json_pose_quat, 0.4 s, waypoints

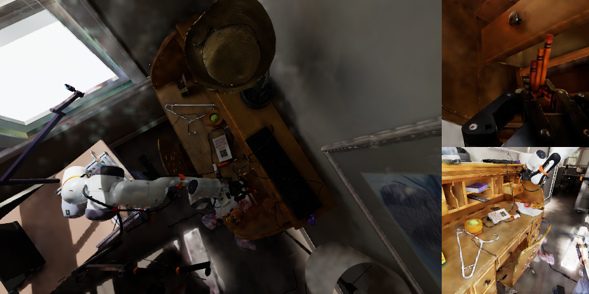R 660 -587 309, 55 -62 -56, 79 60 12, 20. Camera 595 -426 1302, 10 12 -99, 74 -67 0
{"arm": {"position": [0.660, -0.587, 0.309], "rotation": [0.443, 0.415, 0.778, -0.162], "gripper": 0.020}}

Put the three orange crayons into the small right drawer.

{"arm": {"position": [0.710, -0.598, 0.307], "rotation": [0.493, 0.413, 0.748, -0.162], "gripper": 0.000}}
